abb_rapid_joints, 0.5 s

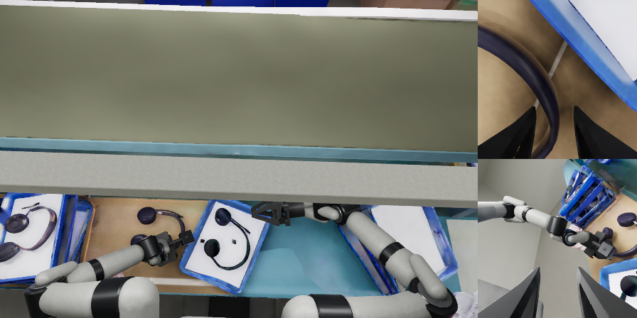R joints -48 73 -65 -112 85 24 -64, 333 -78 343, -11 99 -10, 60 -1 -80, 35. L joints -24 65 -68 -117 17 48 -12, 272 211 27, 8 -10 -99, -91 -41 -3, 35. Camera 61 -23 1298, 42 -1 -91, 2 -100 1
T_ROB_R: MoveAbsJ [-48.3,73.4,-64.9,-112.1,85.0,23.7,-63.6], vmax, fine, tool0;
T_ROB_R: g_MoveTo 35.0;
T_ROB_L: MoveAbsJ [-23.5,65.2,-68.1,-116.5,17.5,48.4,-12.1], vmax, fine, tool0;
T_ROB_L: g_MoveTo 35.3;

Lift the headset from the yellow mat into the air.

T_ROB_R: MoveAbsJ [-48.0,73.3,-64.9,-111.9,85.0,23.4,-64.0], vmax, fine, tool0;
T_ROB_R: g_MoveTo 45.6;
T_ROB_L: MoveAbsJ [-23.5,65.2,-67.9,-116.4,17.4,47.9,-12.1], vmax, fine, tool0;
T_ROB_L: g_MoveTo 0.0;
